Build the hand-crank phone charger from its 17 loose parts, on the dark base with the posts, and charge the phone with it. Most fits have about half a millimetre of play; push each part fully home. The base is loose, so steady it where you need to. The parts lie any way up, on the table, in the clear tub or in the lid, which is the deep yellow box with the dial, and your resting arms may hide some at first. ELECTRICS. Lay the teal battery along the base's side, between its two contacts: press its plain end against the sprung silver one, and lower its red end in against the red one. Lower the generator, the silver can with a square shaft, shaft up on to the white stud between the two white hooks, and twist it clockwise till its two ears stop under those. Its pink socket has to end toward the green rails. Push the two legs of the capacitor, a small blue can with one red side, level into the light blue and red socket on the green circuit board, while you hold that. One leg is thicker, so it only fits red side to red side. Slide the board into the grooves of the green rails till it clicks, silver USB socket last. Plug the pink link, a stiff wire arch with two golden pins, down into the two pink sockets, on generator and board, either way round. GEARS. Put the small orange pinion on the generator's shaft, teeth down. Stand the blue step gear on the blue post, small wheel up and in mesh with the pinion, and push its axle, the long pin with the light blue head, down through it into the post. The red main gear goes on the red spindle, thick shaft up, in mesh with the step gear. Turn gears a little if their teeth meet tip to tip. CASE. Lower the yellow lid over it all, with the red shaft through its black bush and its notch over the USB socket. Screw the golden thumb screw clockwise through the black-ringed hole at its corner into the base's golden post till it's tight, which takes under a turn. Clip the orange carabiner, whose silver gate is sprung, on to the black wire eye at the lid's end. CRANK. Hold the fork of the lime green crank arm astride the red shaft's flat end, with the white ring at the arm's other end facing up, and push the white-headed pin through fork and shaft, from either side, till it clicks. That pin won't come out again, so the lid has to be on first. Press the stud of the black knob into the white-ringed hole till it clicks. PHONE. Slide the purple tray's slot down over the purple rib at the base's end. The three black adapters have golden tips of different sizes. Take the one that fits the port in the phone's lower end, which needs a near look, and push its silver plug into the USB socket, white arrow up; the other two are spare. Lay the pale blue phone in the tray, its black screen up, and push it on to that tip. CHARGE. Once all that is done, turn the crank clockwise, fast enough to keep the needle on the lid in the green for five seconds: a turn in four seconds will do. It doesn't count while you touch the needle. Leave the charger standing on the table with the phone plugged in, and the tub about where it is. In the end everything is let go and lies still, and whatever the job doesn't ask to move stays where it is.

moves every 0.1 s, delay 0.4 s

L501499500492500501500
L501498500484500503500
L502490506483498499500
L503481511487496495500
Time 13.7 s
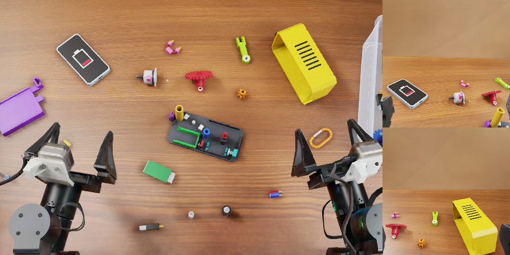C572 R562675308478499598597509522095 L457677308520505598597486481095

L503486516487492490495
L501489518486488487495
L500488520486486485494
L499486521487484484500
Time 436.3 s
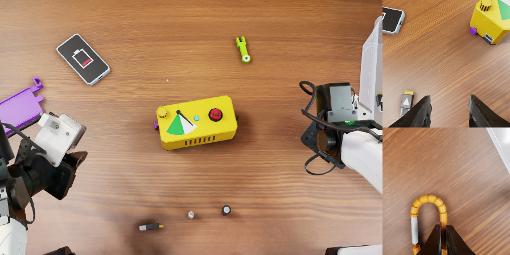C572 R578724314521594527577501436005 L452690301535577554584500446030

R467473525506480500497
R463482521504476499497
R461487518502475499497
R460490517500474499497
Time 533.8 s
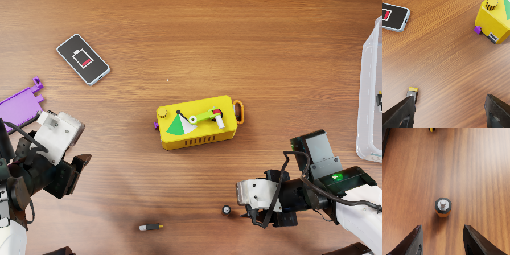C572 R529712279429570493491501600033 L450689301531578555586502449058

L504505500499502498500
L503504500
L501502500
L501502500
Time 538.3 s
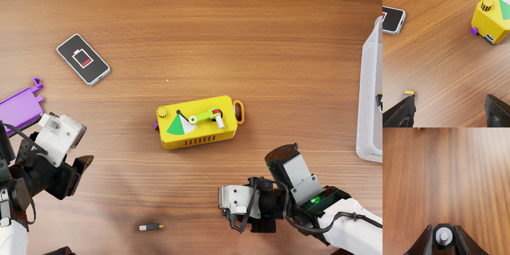C572 R522721278429571500499500600017 L451690302534576555585501447058

R475462524483507516490 L514479518516504484494
R474462522480507517490 L515477515516506484500
R474460521480507518490 L516476511515508484494
R474458523480507518490 L517474507515510484500
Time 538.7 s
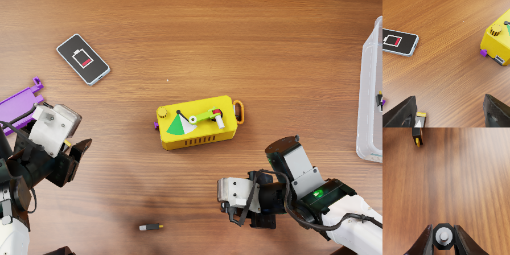C572 R519714280427569498502505600017 L451686310537565567585506448054

R474457522479507518490 L518474503515512485495
R474457522479507518490 L519474499515514486500
R475458520478507518490 L520475493514515487494
R475459518476506517490 L520477489513517488500
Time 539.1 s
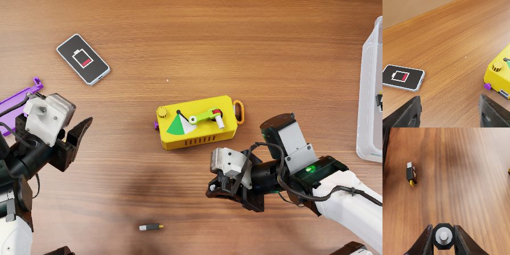C572 R513706287419558493508524597017 L454679317546544577584507446046

R476460516475505516490 L520479483513518490494
R477460517474505515490 L521481480512519492500
R477461516473505514490 L522485475510521494494
R477462516472505514490 L521488473509521496500
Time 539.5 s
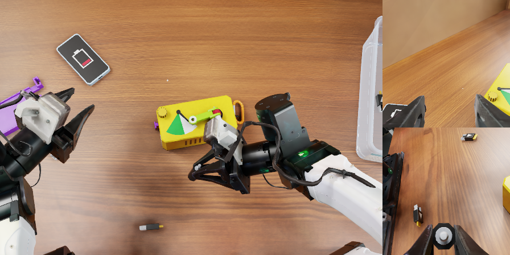C572 R505696294410542491511542590017 L458669319558522578578512438039

R477464516470505513490 L525492483505517498500
R478467517469506512490 L529496494501512498500
R478469518468505511490 L521498499500507498500
R478469521469506511490 L509499501
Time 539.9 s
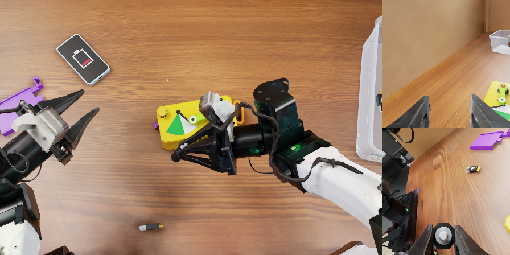C572 R497686301403523493508558581017 L463662315572504569567523429031

R478469524470507511490 L501502502497499498500
R478469525471508511490 L500501502
R484477522477507507490
R486478521481507507490
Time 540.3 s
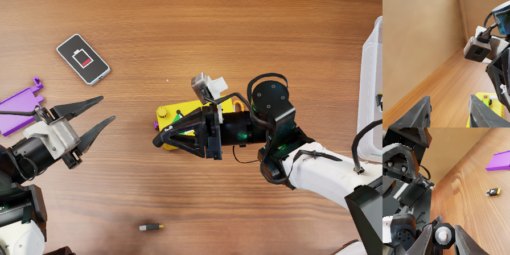C572 R490676305400506494500576565017 L471659311581500559557527422030

R487476521485507508490
R487476520488507509490
R489478519489506507490
R490482518490506506490
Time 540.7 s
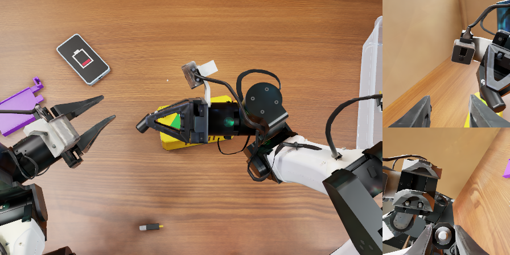C572 R484670309400495499495589545017 L470660312581500559557524422030

R491482516492506506490
R491484515493506506490
R491484515493505506490
R492483515493505506490
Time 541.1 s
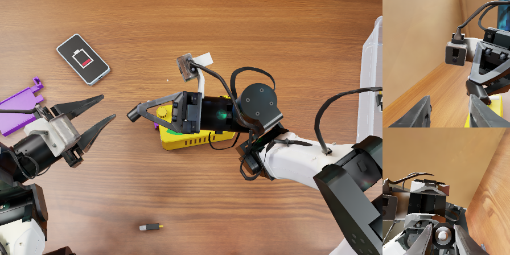C572 R481666312401489504491594532017 L470660312580500560558524422030

R492483514494505506490
R494484512497505505490
R496487511499504504490
R498488510501503504490
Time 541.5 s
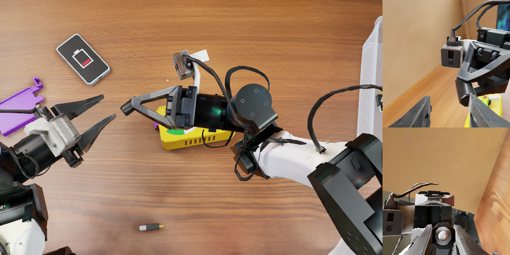C572 R479664314401486508489597523017 L470660312580500560558524422030

R498488509502503503490
R497488508502503503490
R498488508503503503490
R498491506502502502490
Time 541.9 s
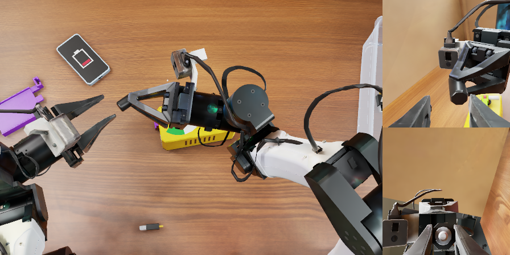C572 R478663315402485511487598518017 L470660312580500560558524422030

R499495503
R499498502
hold
hold
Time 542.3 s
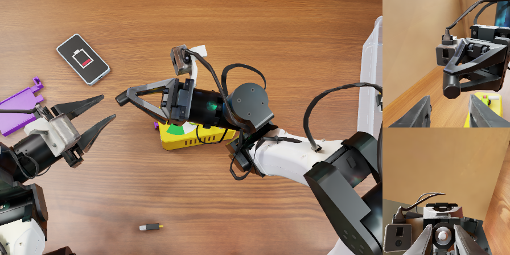C572 R477661317402483513485597519017 L470660312580500560558524422030

hold
hold
hold
L504500504500500498500
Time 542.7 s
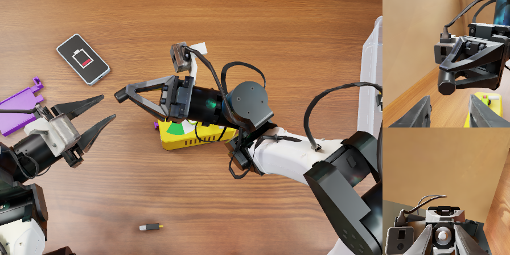C572 R477660318403482513485597520017 L470660312580500560558524422030

L508500508500500496500
L508497510500500496500
L505497510498498497500
L503499508498498498500
L503498506
L504500506500498499500
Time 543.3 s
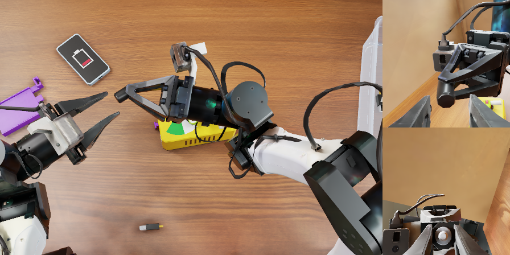C572 R477660318403482513485597520017 L473659313582498558556526422030

L504500506
L502499504
L499499503
L499498502
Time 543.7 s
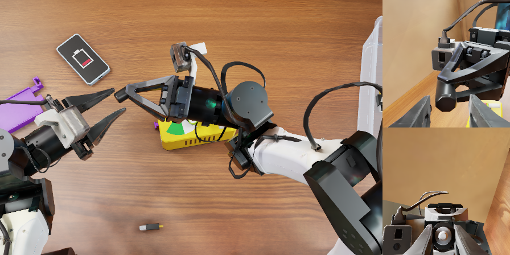C572 R477660318403482513485597520017 L475660315582498558557522420030

L499499501
hold
hold
hold
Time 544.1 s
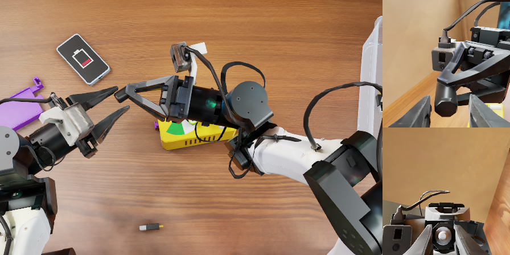C572 R477660318403482513485597520017 L476660316581498558557521421030

hold
hold
hold
L500502500499500500470
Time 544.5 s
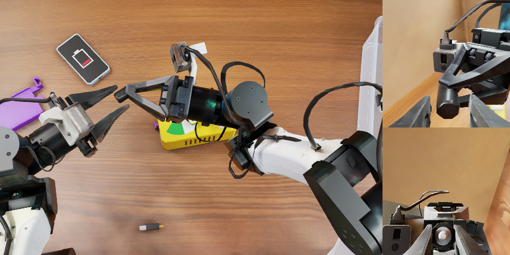C572 R477660318403482513485597520017 L476660316581497559558522422030

L500502500499500500470
L499501500499500500484
L499501500499500500484
L499501500499500500484
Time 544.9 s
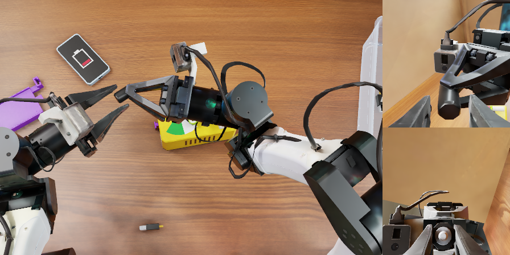C572 R477660318403482514485597520017 L476660316581497559558523422023

hold
hold
hold
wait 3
R501499499501500500514
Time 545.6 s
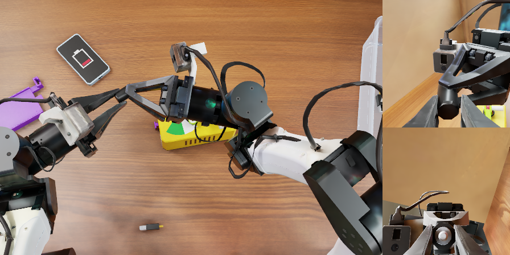C572 R477661318403482514485597519017 L476660316581498559558522421017

R501499500501500500512
R501499500501500500509
L500498500
L500498500
L500498500
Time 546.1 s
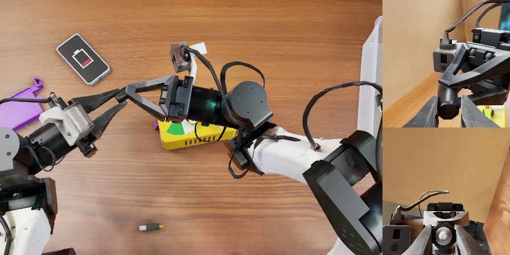C572 R477661318403482514485597520024 L476660316581498559558521421017

L500498500
L500498500
R508501499499501500500 L500498500
R513503499 L500498500
R517505497
R518507497497501499500
R516505497497501499500
R514502496
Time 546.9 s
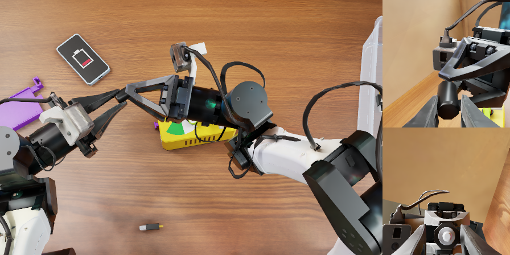C572 R477661318403482513485597521028 L476661316581498559558521421017

R514500497
R514501497
R515501497
R513501496499500500500
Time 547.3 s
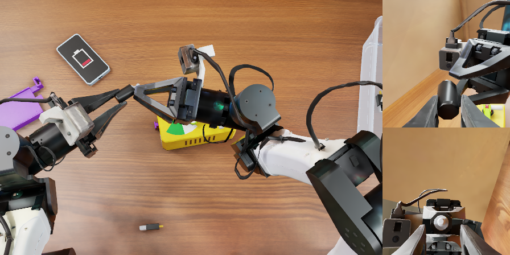C572 R480662318403482514485597521028 L476660316581498559558521421017

R510501496
R507502496
R506502497
R506502497
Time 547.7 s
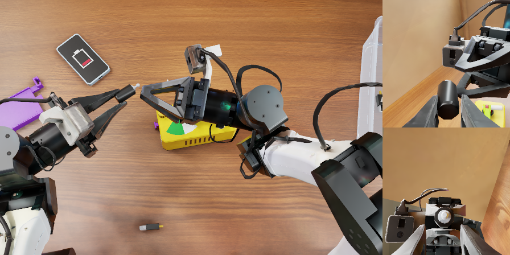C572 R483662318403482514485597521028 L476660316581498559558521421017

R505501498
R503500499
hold
hold
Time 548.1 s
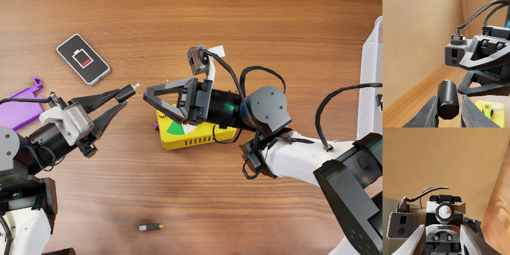C572 R485662317403482514485597521028 L476660316581498559558521421017

hold
R505497509506502495500 L504500512493499498490
R510494518513503490500 L508500524485498496490
R514490522521504487500 L511502533479497495490
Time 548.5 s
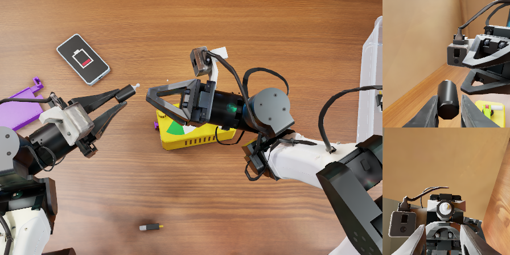C572 R485662317403482514485597520028 L476660316581498559558521421017

R514483522528504487500 L511504535478495496490
R514482519530503486500 L512507534478493498490
R514484518531503485500 L513509532478493499490
R515484517532502485500 L514512530478493501490
R516484515533501485500 L514514528477493502490
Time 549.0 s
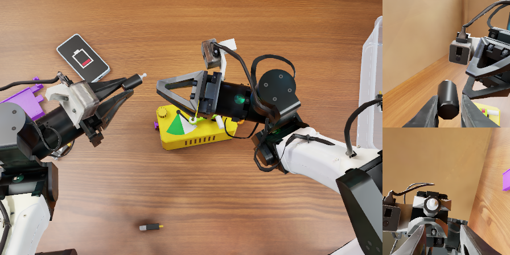C572 R490665322402495518499598522028 L479661322581505558558506419017

R520484513533496486500 L516516524478493504490
R523484510534492487500 L516516522479493505490
R526484506534489487500 L517518518479494507490
R526484501534487487500 L517520516479494508490
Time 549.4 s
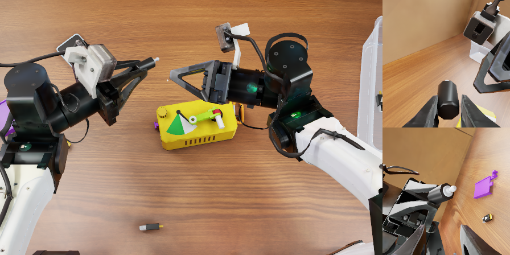C572 R496665327403510522518590538028 L484664331578520559562484423017

R526482498535485488500 L517521512480494510490
R526481498537485489500 L517522509480495511490
R526486500536484489500 L516522505481495512490
R525491501535484488500 L515522502482495513490
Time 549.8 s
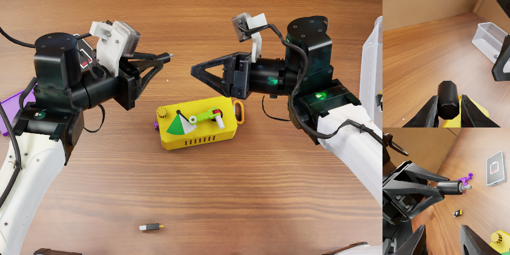C572 R506666330405524521531578555028 L490670337574540554567468432017

R523495503536484488500 L514522498483496515490
R521502505535484487500 L513522497483496516490
R521516503529485490500 L510519496486497515490
R522526502525487493500 L508517495488497515490
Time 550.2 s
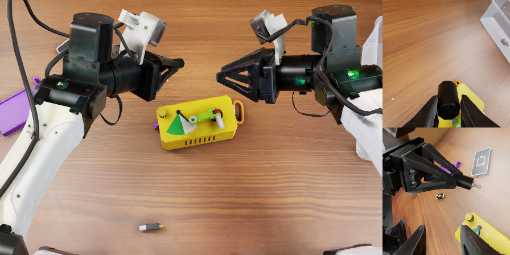C572 R517665328407534515534560572028 L496676337566560544573462443017

R521530500520489495500 L506515494490498513490
R517539495515489497500 L505514493491499513490
R513545493512489499500 L503514492490499514490
R511548492510490500500 L504513491490500514490
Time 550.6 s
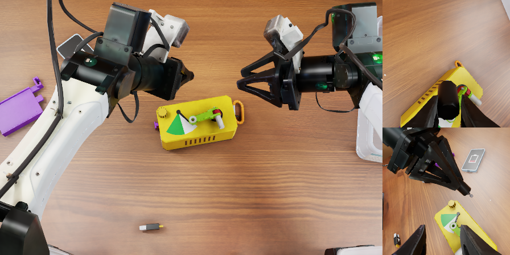C572 R526666326410541513529535589028 L501682334555577532580464452017

R506534494507492501500 L503511495494500510490
R505532494507492502500 L502510494495500510490
R506535494508492503500 L500510490493500512490
R508545491507492503500 L502511487492501514490
